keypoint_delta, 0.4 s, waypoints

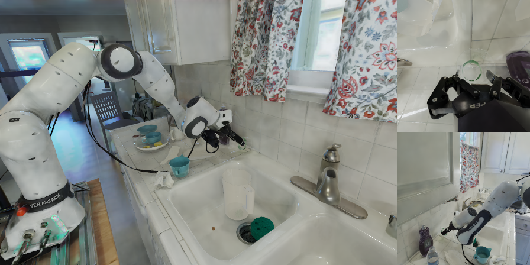R 172 451 913, 63 73 27, -40 1 92, 81. Camera 532, -3 39 92, 100 8 0

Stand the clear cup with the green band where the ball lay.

R474477491430550488496508490
